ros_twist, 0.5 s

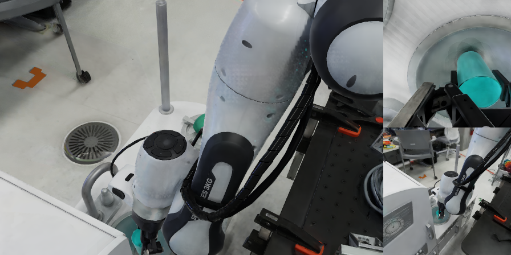R 586 178 0, 14 14 -98, -73 68 -1, 47. Camera 309 438 820, 33 -56 -76, -86 -50 0

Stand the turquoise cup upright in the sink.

twist: {linear: {x: -0.008, y: -0.002, z: -0.004}, angular: {x: 0.00, y: 0.00, z: 0.00}}
gripper: {position: 0.008}
